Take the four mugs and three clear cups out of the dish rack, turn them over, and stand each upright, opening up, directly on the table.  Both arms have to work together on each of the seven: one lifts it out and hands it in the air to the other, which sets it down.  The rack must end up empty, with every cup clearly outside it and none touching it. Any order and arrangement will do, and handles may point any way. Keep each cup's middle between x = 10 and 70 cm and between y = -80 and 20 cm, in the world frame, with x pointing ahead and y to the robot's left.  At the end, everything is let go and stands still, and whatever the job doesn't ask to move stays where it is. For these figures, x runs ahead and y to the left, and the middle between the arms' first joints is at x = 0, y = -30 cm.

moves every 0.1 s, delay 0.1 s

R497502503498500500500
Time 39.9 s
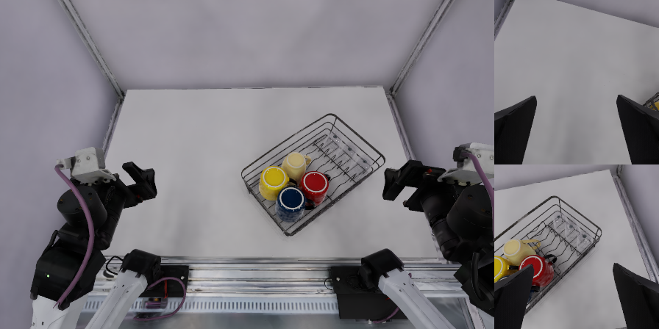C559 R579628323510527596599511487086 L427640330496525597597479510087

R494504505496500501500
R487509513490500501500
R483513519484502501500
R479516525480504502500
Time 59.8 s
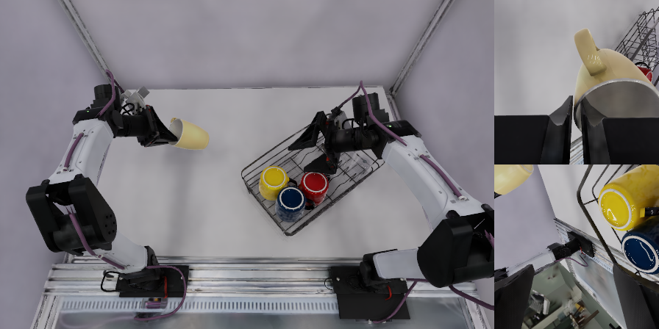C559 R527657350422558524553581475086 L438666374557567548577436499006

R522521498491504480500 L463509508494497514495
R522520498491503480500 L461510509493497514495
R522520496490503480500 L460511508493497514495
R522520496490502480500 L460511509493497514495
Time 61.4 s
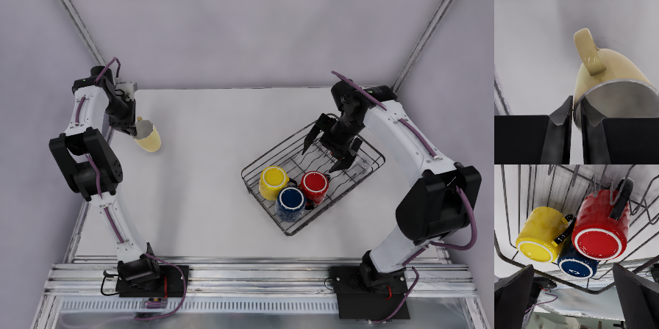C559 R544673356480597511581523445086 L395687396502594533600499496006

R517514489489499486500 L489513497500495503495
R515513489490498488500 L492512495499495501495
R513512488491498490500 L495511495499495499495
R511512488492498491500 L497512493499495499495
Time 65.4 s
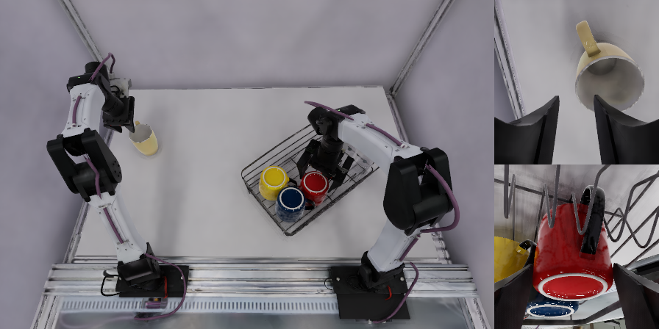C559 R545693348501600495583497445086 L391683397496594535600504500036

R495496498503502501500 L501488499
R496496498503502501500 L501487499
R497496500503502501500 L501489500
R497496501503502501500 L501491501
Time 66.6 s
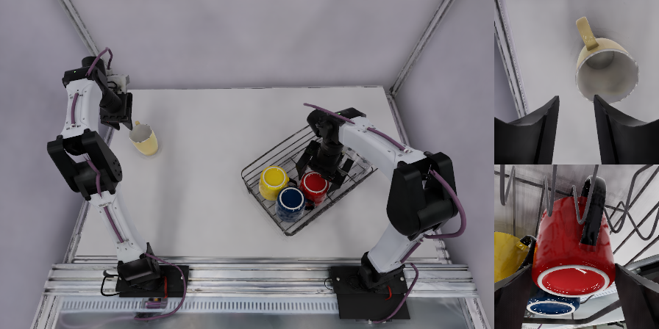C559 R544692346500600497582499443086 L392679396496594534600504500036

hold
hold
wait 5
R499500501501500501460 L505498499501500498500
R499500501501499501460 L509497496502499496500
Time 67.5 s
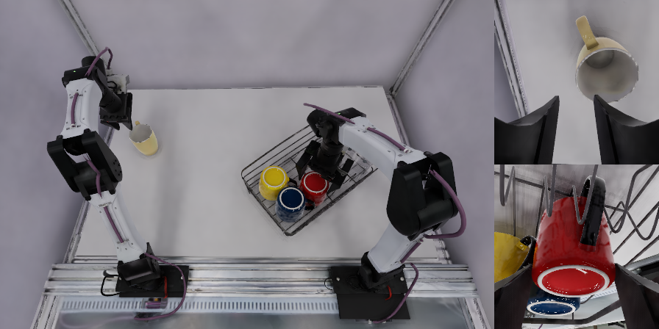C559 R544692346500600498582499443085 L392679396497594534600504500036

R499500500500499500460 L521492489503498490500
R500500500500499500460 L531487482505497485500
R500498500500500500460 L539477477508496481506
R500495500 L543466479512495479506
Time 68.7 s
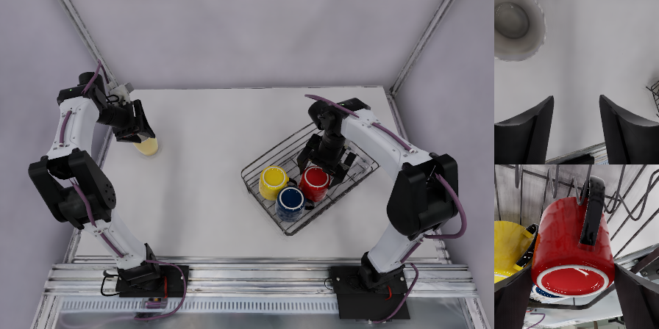C559 R544683347500600498582498443085 L416672379534585541592461505048

R500452496504498513490 L543477484507499477500
R499457496504498514490 L540481484506499479500
R494459497506499517490 L543480482506500478506
R490466493506499519490 L545478482506500476506
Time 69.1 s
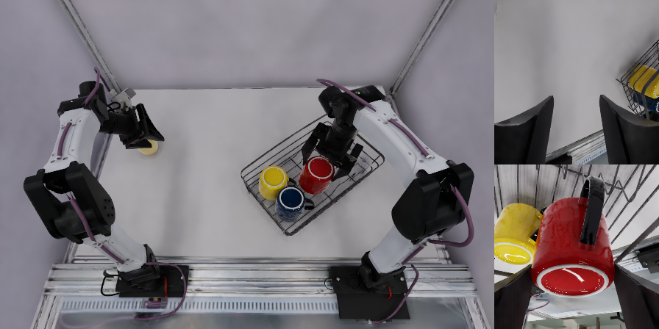C559 R544672349491600503581509443085 L425669374547576544583445506049

R490474491504499517490 L540481484505501479505
R487477493506500519490 L542481482505502477500
R483481494507500521490 L544480481505502476500
R483486496506500519490 L540483482504502479500
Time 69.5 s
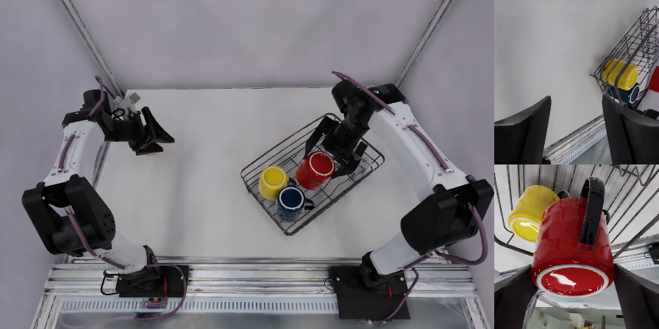C559 R542665347478597509579523443085 L435667369560566546572431505054

R480484500507501522490 L542481480504503477505
R478482503509501524490 L543479481505503476505
R480484504508501522490 L538484482504503478500
R478481504509501524490 L540483480503504477500
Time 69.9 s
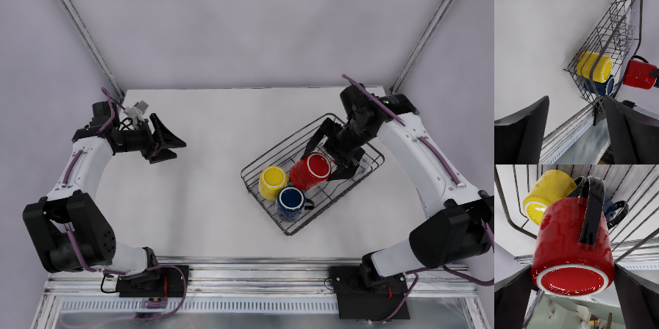C559 R539663345463592514573538443085 L446665363572553545558418505059

R476479506510500526490 L541481481504504477500
R477481505508500524490 L537484481503504479500
R476479505509499526490 L539483479503505478500
R474476507510498528490 L539481480503505477500
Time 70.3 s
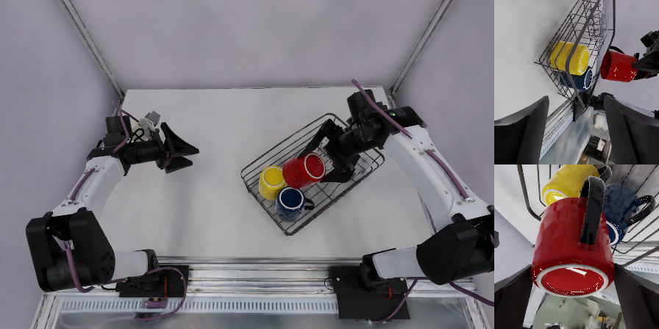C559 R535661345449584520565552445085 L457664357581540543542409505059

R477478506509497525490 L534484482503505480500
R476475506510496527490 L536483479502506480500
R473473506511495529490 L536480480504506479500
R477476505510495526490 L529482481504505483500
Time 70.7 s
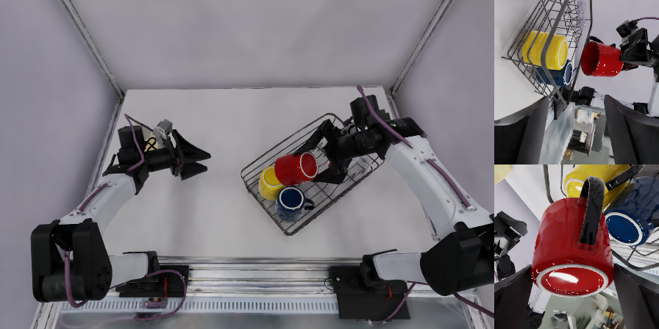C559 R530660345436573523555565448085 L467664352588526540526404506059

R476473504511493528490 L531482481504505483500
R474470505513491530490 L531478484505504483500
R472470504514489533490 L534482485504503484500
R470469503514487534490 L532487490503501486500
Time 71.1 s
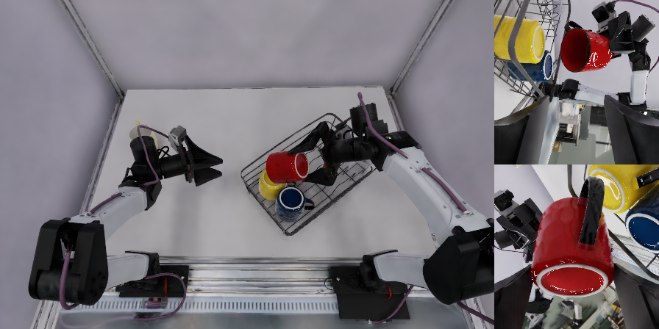C559 R524659345423558525542577452085 L477662346593513534512401505059

R469467502515484534490 L522488498503497490500
R469465500516482534490 L514488501504496492500
R470468498516480532490 L506490501504496495500
R474472496515481528490 L502494501502496496500
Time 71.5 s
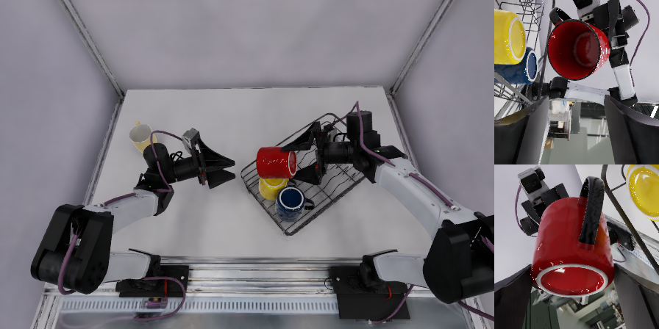C559 R517657347409535523524588460085 L485660344595505532504400504059

R479473495515482524490 L501498499501497497500
R487473494514485518490 L501500498501497498500
R490475492513486516490 L500501497
R491480491512487514490 L500501497
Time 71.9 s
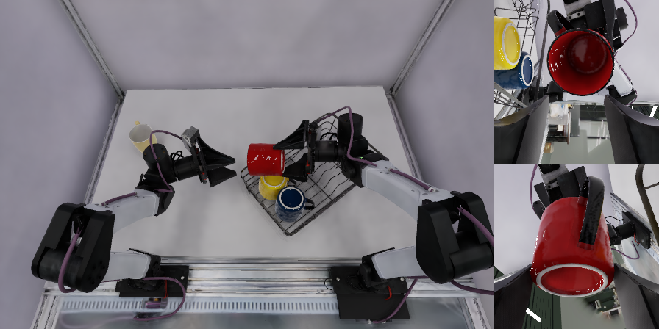C559 R511654348403517515511594467085 L485659345594503533502400503059

R490486490511487513490 L500500498
R491489490509487511490 L500498499
R493489490509489509490 L500497499
R495488491509490508490 L500498499
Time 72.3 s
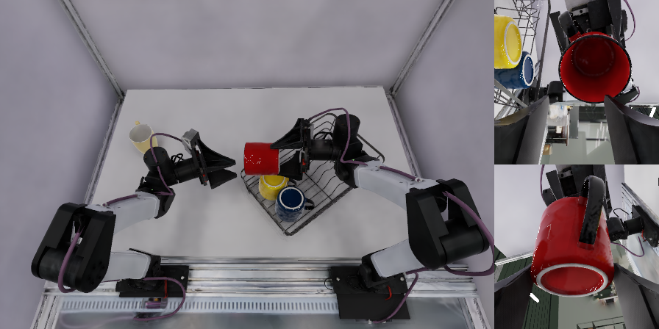C559 R508653347401507508505596472085 L485660344594502534501400503059

R497490491509492507490 L500498499
R498492492507493505490 L500498499
R500494494506495504490
R500495494505496503490
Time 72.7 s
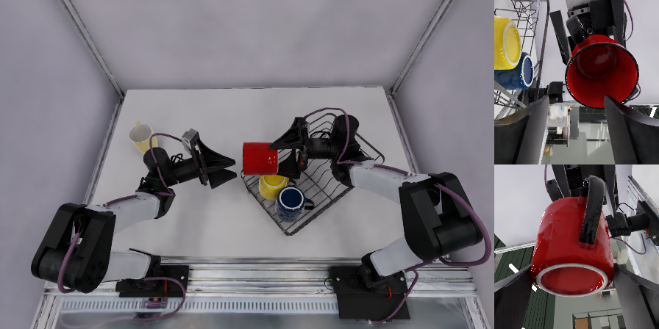C559 R507651346400502503501597476085 L485659344594501535501400502059

R500496495505497502490
R500498496504497502490
R500499496503497501490
R500499498503498501490
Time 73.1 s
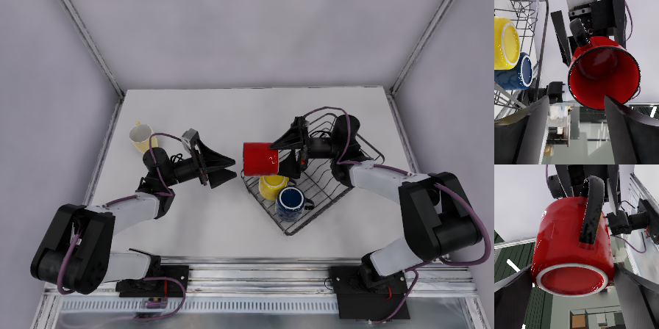C559 R507650345400501501500598478085 L485659344594501535500400502059

hold
hold
hold
hold
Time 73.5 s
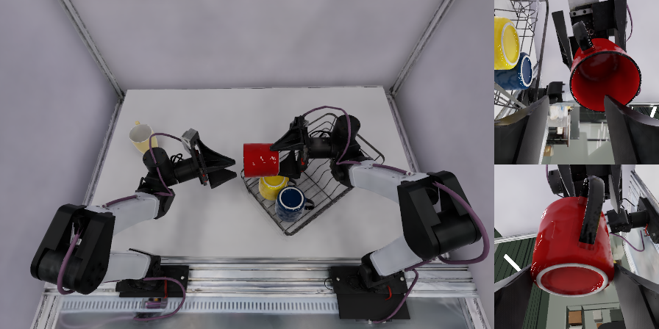C559 R507650345400500499500598480085 L485659344594501535500400502059

hold
L502501500
L504501500
L511502500
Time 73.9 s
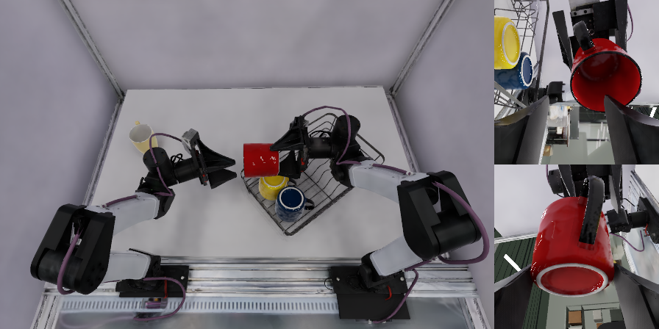C559 R507650345400500499500598480085 L485659344594501534501400502059

L516502501
L522503502
L525503505
L524501508
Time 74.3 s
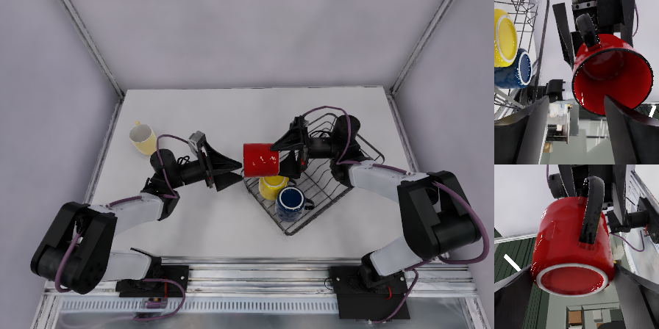C559 R507650345400500499500598480085 L490661342595503532501400504059

L522496510503497499500
L516492511504497499500
L511491510504497498500
L507492510504497498460
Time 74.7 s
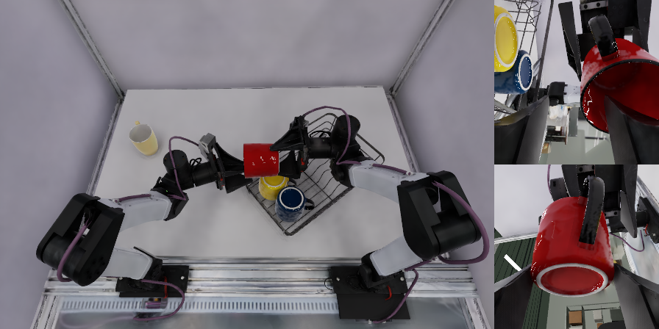C559 R507650345400500499500598480085 L496662341594504533503400506059

L504494508503498499460
L503494507503499499460
L503494506503499498479
L502495506503500499484
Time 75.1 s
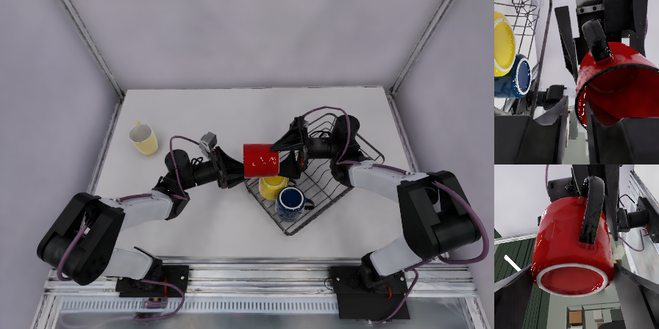C559 R507650345400500499500598480085 L497661342594504534502400505013

R500498500 L502496505503500499492
R500498500 L502496504504500499492
R500498499 L502496504504500499492
R499497499498500500514 L501496503504500499492
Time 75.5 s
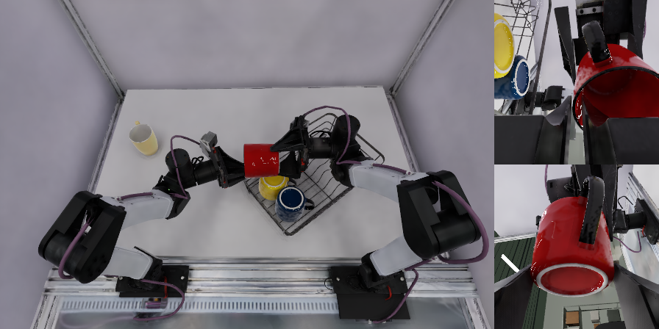C559 R508650345400500500500598482085 L498661343594504534502400506009

R499497499 L501496502504500500492
R500498499 L496496502504500501492
R502498498 L491495502504500501500
R505499499 L479497505502500505495
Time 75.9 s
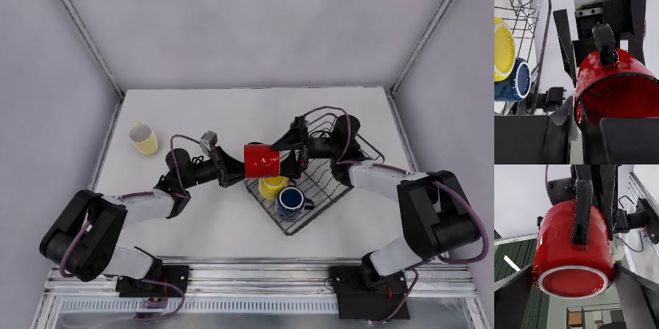C559 R508650345400500500500598480086 L498661344594503535502400504006

R508500500502499498500 L469499506501500508495
R508502502505499495500 L460501513500500514495
R507503503507498492500 L458502515500501517495
R506505504511498488500 L461499517500504520495
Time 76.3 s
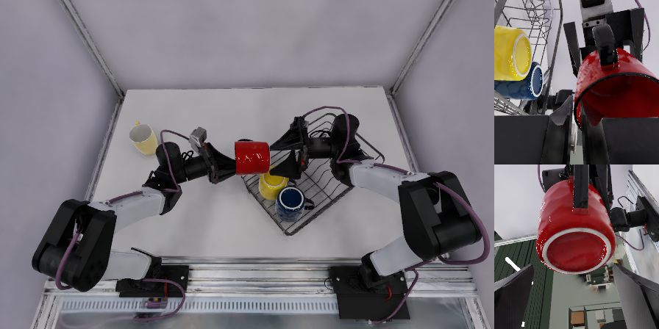C559 R507650345400502500502598479086 L489663348592512538511401503006

R504511503512497485500 L462499516499505522495
R504519502511496481500 L462503513497506524495
R504525501511496479500 L462508510496506525495
R505526497507496482500 L473513500493507518495
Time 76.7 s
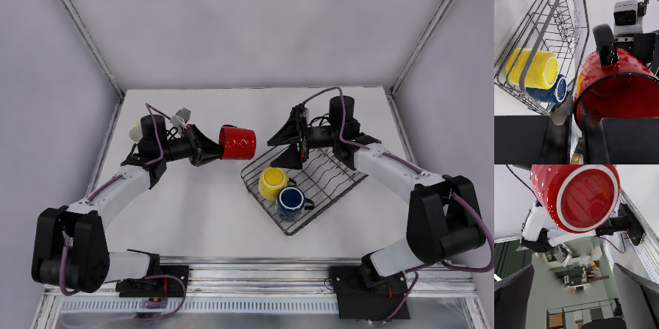C559 R507647349401514499514599493086 L477660359586531542534406499006

R505532496506496480500 L472517499491506518495
R504534495506494478500 L469517502492504519495
R503526496506494482500 L473509504494503515495
R504524497508493481500 L469506509496502516495
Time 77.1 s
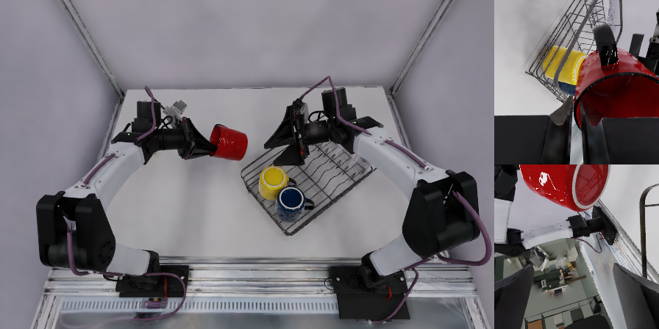C559 R507651350405530499530595502086 L469665364578550537553415501006

R506526496508493479500 L468508509495502518495
R505522496506493482500 L474506506495502514495
R505522496507492481500 L471508509496501515495
R506524496507491480500 L468510508495501517495
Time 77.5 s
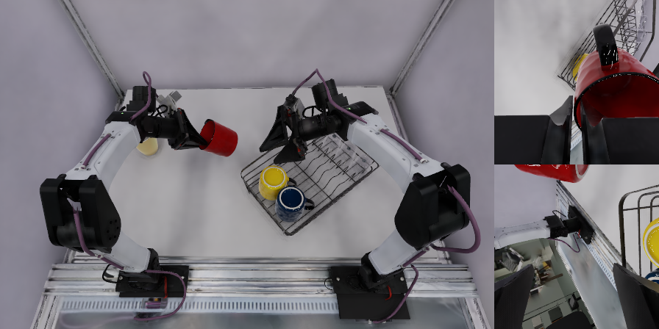C559 R506655351411546498545588512086 L461667370568564537569427499006

R506521497506492483500 L474507506495500513495
R506521497507491481500 L470508511496500515495
R508523497507490479500 L468511510496499516495
R508519498506491482500 L473507508496499513495
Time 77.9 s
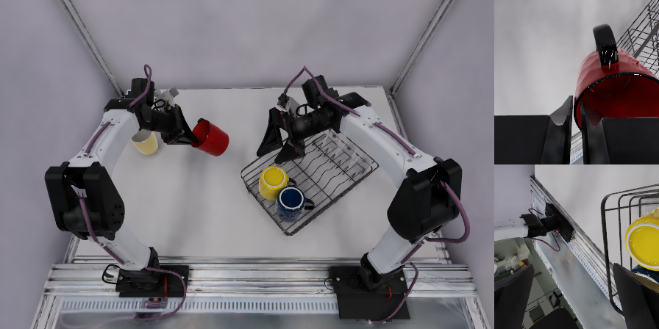C559 R506658351419559497557579522086 L453671376555575535581441499006

R508521498507490481500 L470510512496499515495
R510523497506489480500 L467511512496498517495
R509519497506490482500 L471508510496498514495
R508520497506489481500 L468511512497498516495
